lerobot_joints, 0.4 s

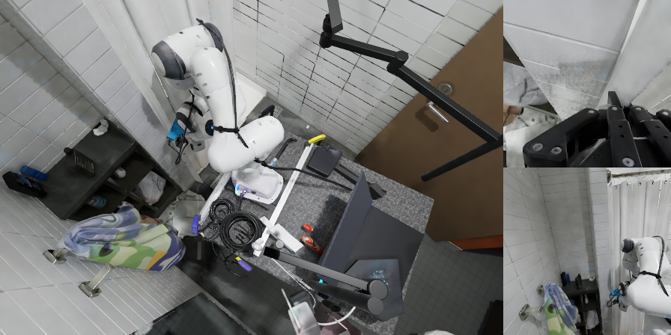R joints -30 49 11 -135 159 138 -14, 449 -58 -15, 66 11 -74, 15 -99 -2, 5. Camera -177 304 1267, 15 -29 -94, -89 -46 0
{"j1.pos": -30.1, "j2.pos": 49.1, "j3.pos": 11.5, "j4.pos": -134.9, "j5.pos": 159.1, "j6.pos": 138.0, "j7.pos": -13.7, "grip.pos": 6}

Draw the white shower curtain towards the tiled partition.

{"j1.pos": -29.6, "j2.pos": 49.2, "j3.pos": 11.2, "j4.pos": -134.4, "j5.pos": 159.8, "j6.pos": 137.6, "j7.pos": -14.5, "grip.pos": 0}
